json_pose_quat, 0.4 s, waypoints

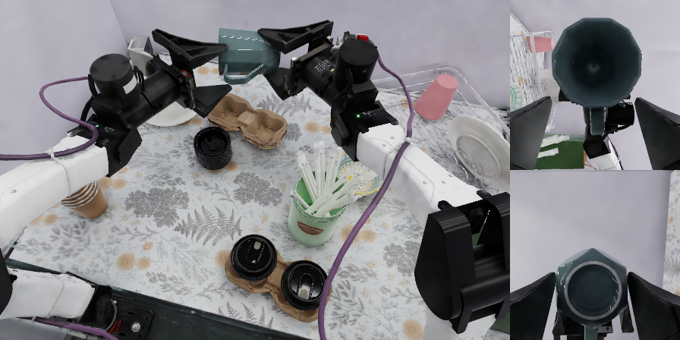R 484 80 316, 64 77 0, 0 0 -100, 75. L 418 151 317, 87 -50 0, 0 0 100, 91. Camera -31 -23 750, 51 13 -85, 24 -97 0
{"right": {"position": [0.484, 0.080, 0.316], "rotation": [0.663, -0.666, 0.243, -0.241], "gripper": 0.075}, "left": {"position": [0.418, 0.151, 0.317], "rotation": [0.612, 0.613, 0.353, 0.354], "gripper": 0.091}}

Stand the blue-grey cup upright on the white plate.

{"right": {"position": [0.483, 0.080, 0.319], "rotation": [0.663, -0.664, 0.243, -0.245], "gripper": 0.034}, "left": {"position": [0.456, 0.154, 0.321], "rotation": [0.604, 0.613, 0.361, 0.358], "gripper": 0.092}}
